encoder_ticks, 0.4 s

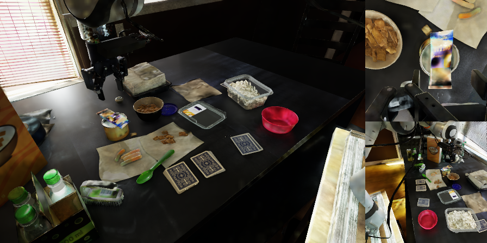R joints 11 45 1 -73 1 119 11, 735 157 165, 0 4 -100, -2 100 4, 71. Camera 209 495 486, 48 -64 -60, -82 -58 -3
2170,2565,2060,1213,2059,3403,2169,71

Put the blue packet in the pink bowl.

2182,2602,2048,1280,2042,3367,2185,70
